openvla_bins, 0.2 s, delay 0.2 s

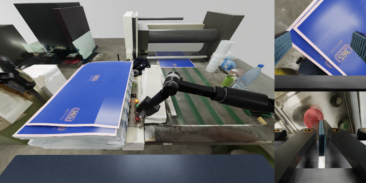R 5 164 658, -38 50 78, -80 -60 0, 0. L -496 24 365, 0 48 88, 74 -59 33, 84. Base. Camera 647, -1 -71 -70

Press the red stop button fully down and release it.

128 129 129 128 128 128 0 128 128 128 128 128 128 255 128 128 128
